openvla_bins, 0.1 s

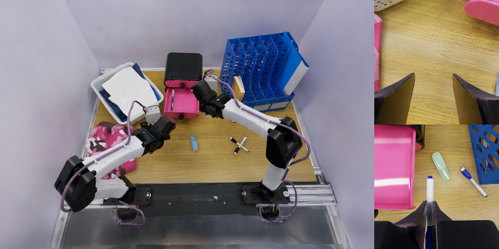R 91 -94 963, 3 -32 95, 100 -2 -3, 8. L -138 39 947, -16 -31 94, 97 -23 9, 56. Camera 962, 0 -49 -87

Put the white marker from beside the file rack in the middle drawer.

122 125 135 128 129 129 2 128 128 128 128 128 127 169
